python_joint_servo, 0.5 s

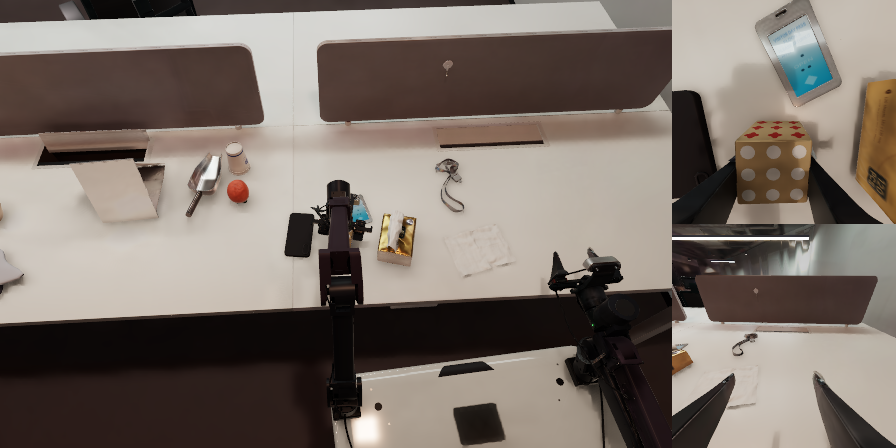R joints -2 2 1 2 0 1, 249 -312 173, 100 -3 -2, -3 -100 -1, 88. L joints -6 118 93 -45 3 13, 468 248 41, 28 -10 -96, -32 -95 0, 58. Camera -180 345 1149, 52 -6 -85, -13 -99 0
right.servo_j([-0.028, 0.039, 0.013, 0.036, -0.003, 0.020])
right.gripper.move(0.088)
left.servo_j([-0.105, 2.064, 1.620, -0.785, 0.053, 0.219])
left.gripper.move(0.058)

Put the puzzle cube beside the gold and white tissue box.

left.servo_j([-0.109, 2.068, 1.627, -0.794, 0.048, 0.211])
left.gripper.move(0.088)
